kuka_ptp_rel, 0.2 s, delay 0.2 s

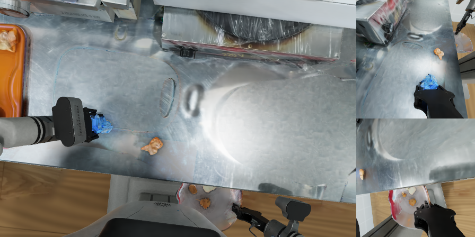R joints -51 107 -84 -113 -115 -90 157, 10 -232 -61, 9 49 -87, -15 -86 -49, 4. L joints -13 -60 121 118 97 58 -140, 221 200 28, 8 -40 -91, -98 -20 0, 37. Camera 278 15 808, -2 -4 -100, 12 -99 4

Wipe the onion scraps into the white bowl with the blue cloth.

R: GRIP(0.0)
L: PTP_REL {A1 -5.08, A2 -4.56, A3 1.99, A4 0.54, A5 4.45, A6 2.25, A7 -6.75}
L: GRIP(0.0)
